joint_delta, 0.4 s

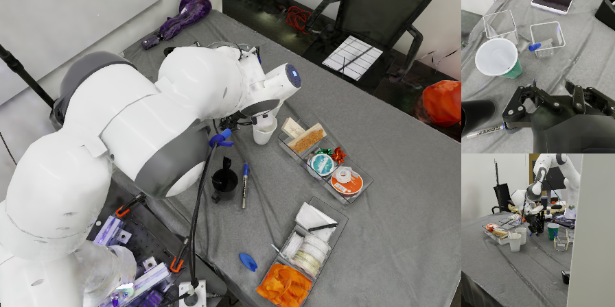R joints -20 39 19 -103 22 122 52, 584 76 93, -23 52 -82, 94 33 -5, 71. Camera 182 -291 894, 35 29 -89, 64 -77 0

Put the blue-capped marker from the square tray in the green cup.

R585317493298537673717469
